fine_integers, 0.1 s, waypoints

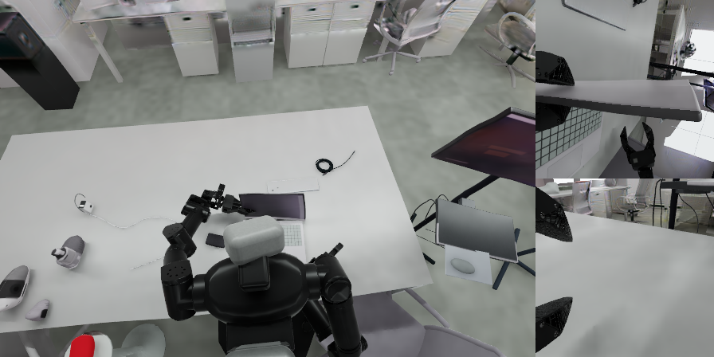R 193 -385 83, 51 -67 -54, -32 43 -84, 69. L 430 7 95, -25 -94 -24, -96 20 20, 11. Camera -107 -37 1415, 48 -3 -88, -9 -100 -2
19274,-38524,8256,-8016,23831,-13019,6933,43030,702,9538,12998,-13696,7746,1052

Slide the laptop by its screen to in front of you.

19295,-38467,8195,-8149,23749,-12952,6874,43347,984,9484,13058,-13692,7778,5029
